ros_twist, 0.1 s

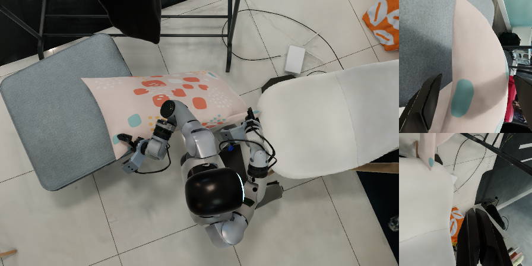R 189 217 727, 16 56 -82, -19 83 53, 0. L -280 241 617, -73 45 -51, -30 47 83, 77. Camera -34 14 1878, 3 16 -99, 98 -21 0

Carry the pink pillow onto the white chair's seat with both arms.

right_twist: {linear: {x: 0.000, y: 0.000, z: 0.000}, angular: {x: 0.00, y: 0.00, z: 0.00}}
right_gripper: {position: 0.000}
left_twist: {linear: {x: -0.003, y: 0.005, z: -0.005}, angular: {x: 0.00, y: 0.00, z: 0.00}}
left_gripper: {position: 0.078}
